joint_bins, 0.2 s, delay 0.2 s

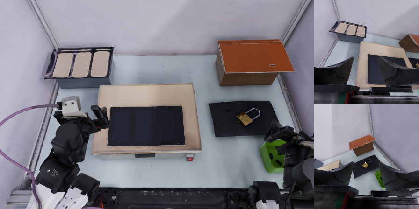R joints -1 3 36 -31 16 14, 170 -346 290, 96 -29 3, -27 -93 -24, 86. L joints -22 21 35 -23 -25 -14, 228 283 264, 99 6 -14, 8 -98 19, 86. Camera -169 34 937, 54 3 -84, 4 -100 -2

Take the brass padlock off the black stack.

165 161 133 123 169 150 255 139 142 134 124 159 143 255
